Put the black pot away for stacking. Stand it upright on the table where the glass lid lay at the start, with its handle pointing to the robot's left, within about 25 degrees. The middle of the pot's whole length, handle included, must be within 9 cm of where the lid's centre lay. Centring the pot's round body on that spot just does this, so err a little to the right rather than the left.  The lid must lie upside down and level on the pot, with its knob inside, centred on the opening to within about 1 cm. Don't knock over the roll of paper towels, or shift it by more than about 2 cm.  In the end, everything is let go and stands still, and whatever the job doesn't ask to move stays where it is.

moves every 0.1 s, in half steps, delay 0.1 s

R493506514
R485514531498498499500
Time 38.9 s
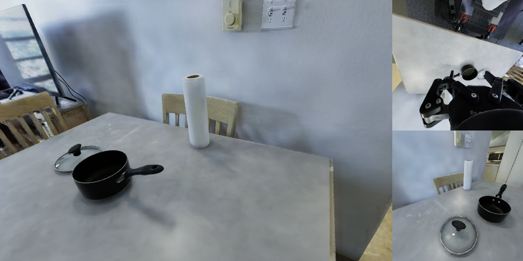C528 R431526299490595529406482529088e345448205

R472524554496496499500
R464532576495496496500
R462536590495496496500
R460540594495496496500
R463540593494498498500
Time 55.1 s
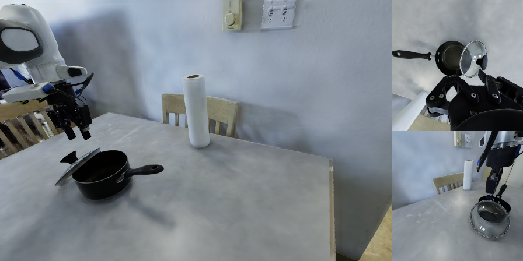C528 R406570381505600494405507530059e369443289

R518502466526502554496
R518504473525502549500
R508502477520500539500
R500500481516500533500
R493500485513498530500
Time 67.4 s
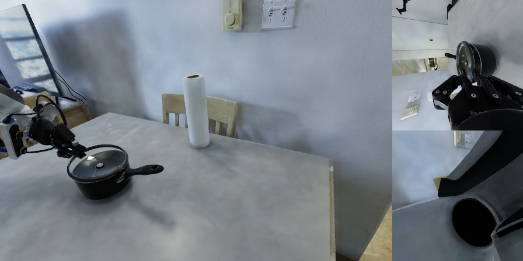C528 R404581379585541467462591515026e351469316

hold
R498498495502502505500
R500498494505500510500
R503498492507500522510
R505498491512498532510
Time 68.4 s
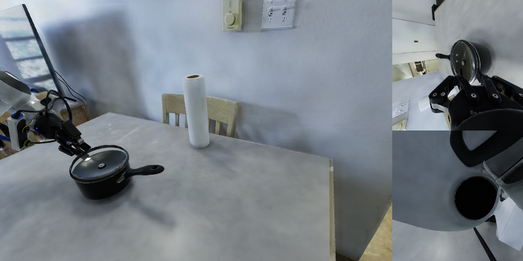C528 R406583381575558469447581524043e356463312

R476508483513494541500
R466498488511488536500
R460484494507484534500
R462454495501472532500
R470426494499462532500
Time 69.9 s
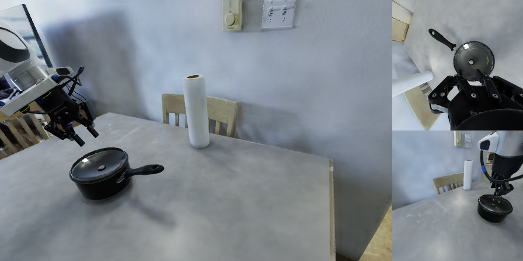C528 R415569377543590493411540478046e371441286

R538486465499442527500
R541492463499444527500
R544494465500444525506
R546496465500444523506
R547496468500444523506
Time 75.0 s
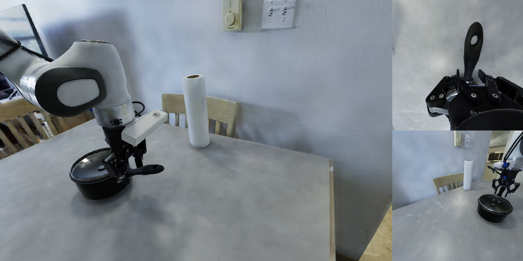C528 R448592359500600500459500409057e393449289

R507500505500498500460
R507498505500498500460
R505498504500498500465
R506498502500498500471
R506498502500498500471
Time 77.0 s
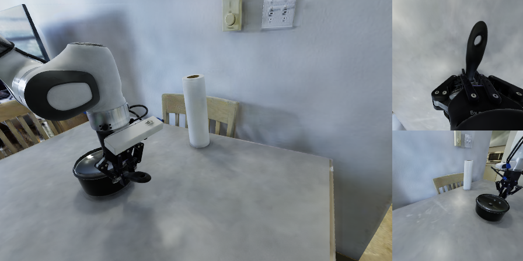C528 R445592355498600499438498421029e391448289

R417480460501564496490
R415480464501564496490
R413480469503564497490
R413480471503566497490
R411480477503566497490
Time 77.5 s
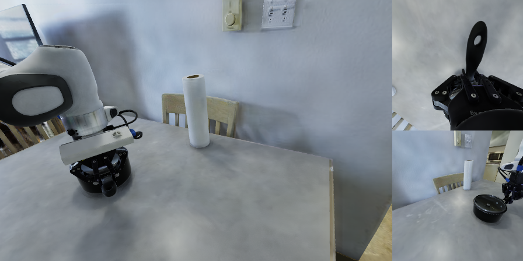C528 R432592351498600498413498451029e384444285

R409480481503566497490
R409480487503564497490
R408480489503564497490
R410480496503564497490
R411482500504564495490
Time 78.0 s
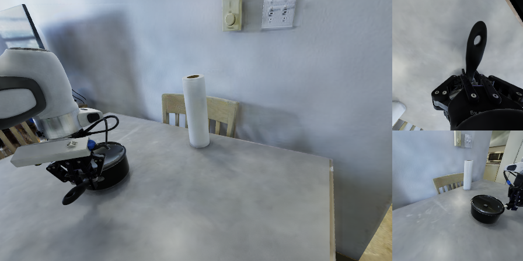C528 R418592350498600498401498486029e378441283

R413482505504564495490
R414482508504564495490
R417482513503564497490
R420484516503562497490
R422484521501562496490
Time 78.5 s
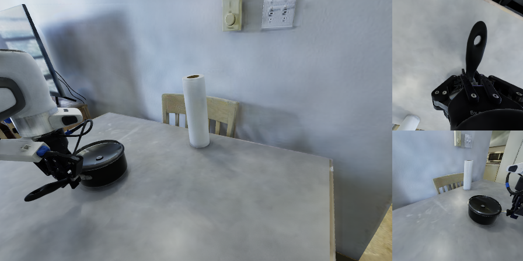C528 R403591354498600499403499523029e373440283

R423484526501564496490
R427486533501564496490
R428486540501564496490
R435488547501562496490
R437492552499562497490
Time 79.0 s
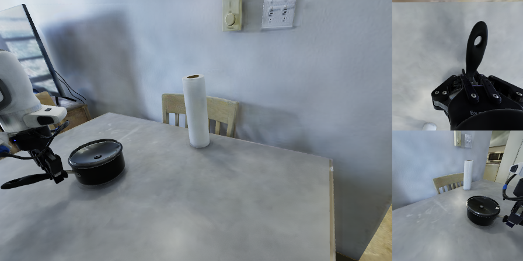C528 R390590361499600500417499556029e369441284

R441496558499562497490
R444498561496562499490
R448498562496564499490
R451498565496564499490
R455500567494564500490
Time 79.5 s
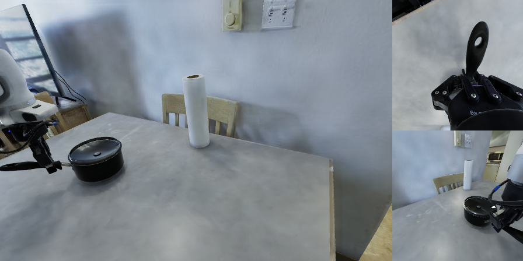C528 R380589373499600502442498582029e365443289

R457500567494564500490
R463500569494564500490
R465502568494564500490
R469504570494564500490
R473504569494564500490
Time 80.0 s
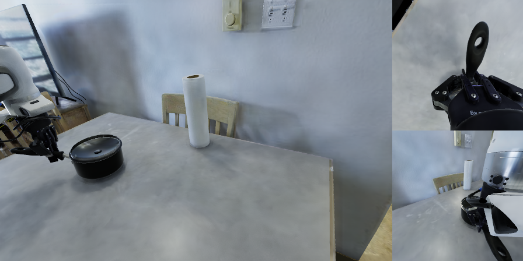C528 R373589388499600503475497597029e361448297

R477504570492564499490
R481504572492564499490
R487502574492564499490
R490502575494564500490
R495502575494564500490
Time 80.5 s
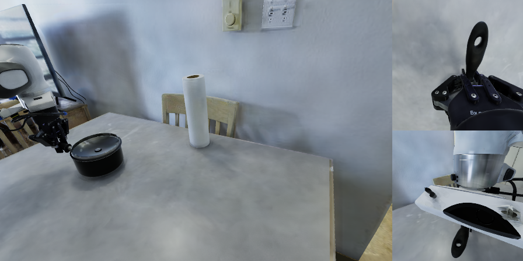C528 R371589401499600503508497600029e358454304

R497500573494564498490
R501500570494564498490
R503500569494564498490
R501506556494554500490
R499510544494544500490
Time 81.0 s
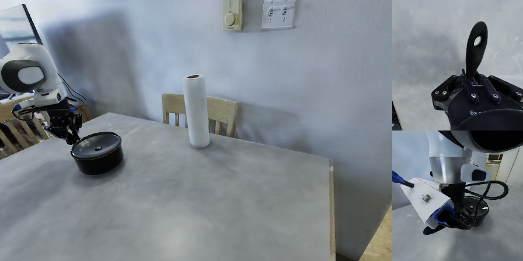C528 R373590415500600503542498591029e356463312

R495514526494530498490
R490514511494520498490
R487508502494514498531
R487500495496512501531
R488498492496510501531
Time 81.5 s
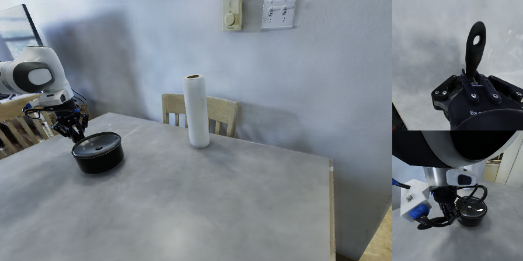C528 R374592421500600502556498583029e356469317

R489500490494508500523
R492502487494508498513
R493500489494506498500
R496500492
R499500496
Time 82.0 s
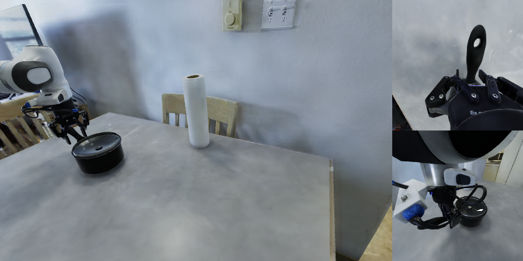C528 R373592420500600501558500581060e355469317

hold
R504502499
hold
hold
hold
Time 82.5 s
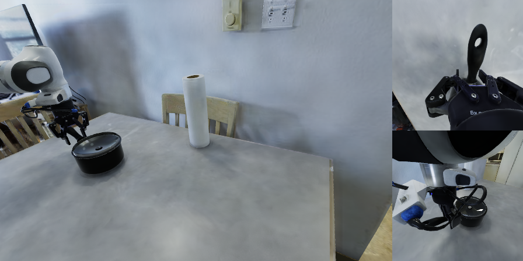C528 R373592420500600500559500581060e355469317

R499488502
R500476500
R503446499
R504420495
R515394482
R523376470
R537372456
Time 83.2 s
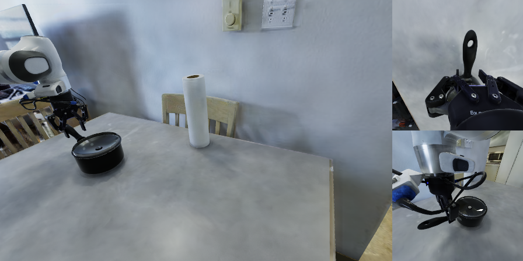C528 R374583422501600500559500581060e355466315

R545376444
R538402441
R526428444
R510460453
R503482463
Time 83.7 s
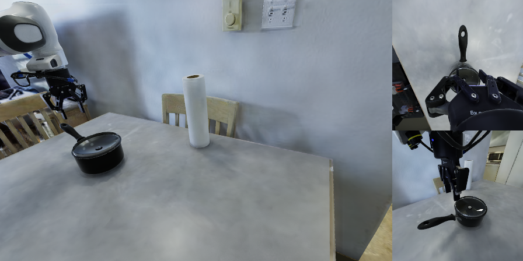C528 R382564418501600500561499579060e358457307

R498496470
R497500473
R498498476
R497496480500494500500
R496494482
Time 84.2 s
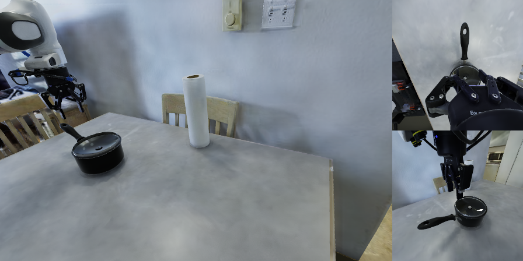C528 R383563415501600499561500579060e358456306

R494494487
R496494494
hold
R501502504
R502504507
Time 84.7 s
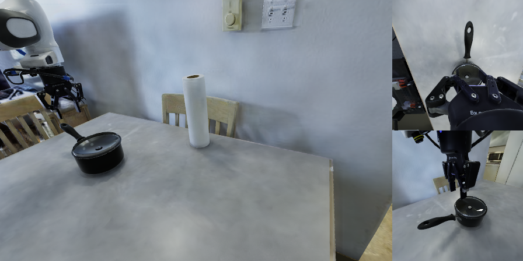C528 R382562413500600499559501581060e358453304

R502506507
R502504507
R502502505
R502502505
R502502505
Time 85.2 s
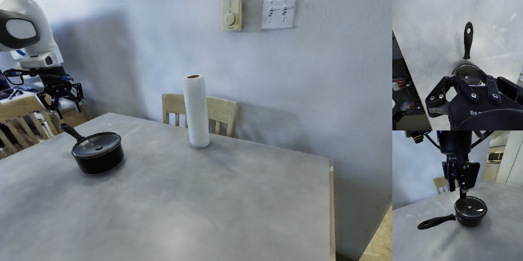C528 R382562413500600500559500581060e358453303

R502502505
R502502505
R502502505
R502502505
R502502505
R502502505
R502502505
R501502504
R501500504
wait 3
